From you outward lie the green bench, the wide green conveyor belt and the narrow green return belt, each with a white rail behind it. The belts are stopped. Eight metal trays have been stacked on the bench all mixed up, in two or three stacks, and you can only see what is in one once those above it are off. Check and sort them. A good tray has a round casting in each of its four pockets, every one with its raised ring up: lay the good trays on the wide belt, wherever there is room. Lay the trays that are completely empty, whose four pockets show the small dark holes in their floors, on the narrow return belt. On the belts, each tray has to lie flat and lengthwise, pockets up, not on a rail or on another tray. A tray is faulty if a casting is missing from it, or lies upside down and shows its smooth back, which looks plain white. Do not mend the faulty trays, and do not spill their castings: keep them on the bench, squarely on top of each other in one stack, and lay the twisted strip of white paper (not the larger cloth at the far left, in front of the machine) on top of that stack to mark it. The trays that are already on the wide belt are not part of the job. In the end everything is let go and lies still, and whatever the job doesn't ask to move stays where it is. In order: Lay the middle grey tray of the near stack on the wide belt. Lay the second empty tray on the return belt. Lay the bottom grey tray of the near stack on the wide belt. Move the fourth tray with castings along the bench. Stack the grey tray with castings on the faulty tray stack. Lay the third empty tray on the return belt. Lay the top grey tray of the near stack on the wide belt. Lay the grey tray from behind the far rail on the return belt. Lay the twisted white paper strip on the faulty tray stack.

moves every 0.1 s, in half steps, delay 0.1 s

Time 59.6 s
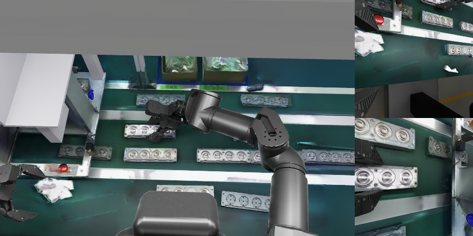C563 R473785379443582500500500600054e568693325 L399746303550587498497499400108e374679224

R499502498500502500515
R499502498500502500515
R501502497499500498512
R504504500499500498506
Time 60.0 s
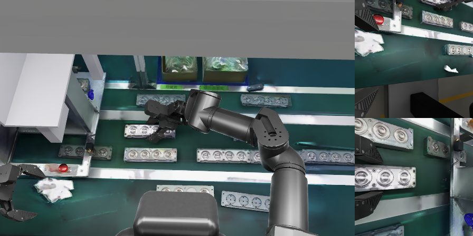C563 R472784379443582500501500600064e568693325 L399746303550587498497499400108e374679224

R504504500
R503504498
hold
hold
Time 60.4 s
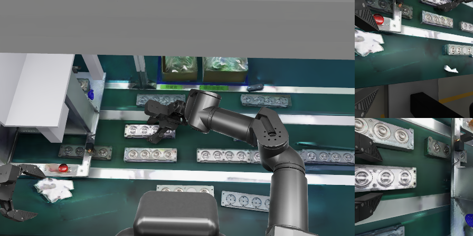C563 R472784379443582500500500600068e568693325 L399746303550587498497499400108e374679224

R503478501
R503454501
R518434492502500499510
R535430477502502496510
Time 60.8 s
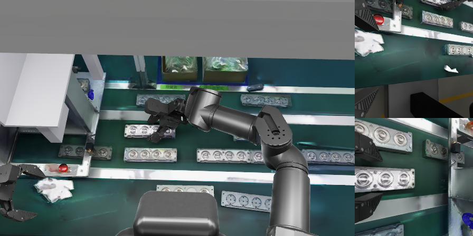C563 R474779378444583500501501600069e571690325 L399746303550587498497499400108e374679224

R572454453501502495508
R595476432501502495500
R614496421499502494500
R612496415499502494500
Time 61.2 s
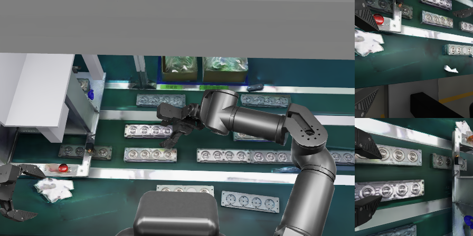C563 R489772367447585501503500600077e589682321 L399746303550587498497499400108e374679224

R614494418499504491500
R612494418499502491500
R610492419500502493500
R613494419499504494500
